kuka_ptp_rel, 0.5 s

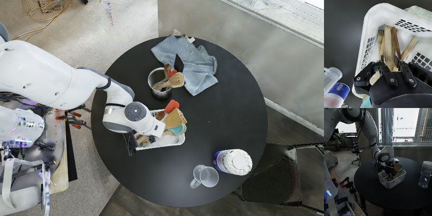R joints -4 40 -9 -120 8 164 -28, 561 -152 84, 5 -9 -99, -20 98 -10, 36. Camera 593 -284 938, 7 28 -96, 97 -23 0

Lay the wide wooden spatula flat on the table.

PTP_REL {A1 0.00, A2 0.07, A3 0.00, A4 0.07, A5 0.02, A6 -0.01, A7 -0.01}
GRIP(35.7)
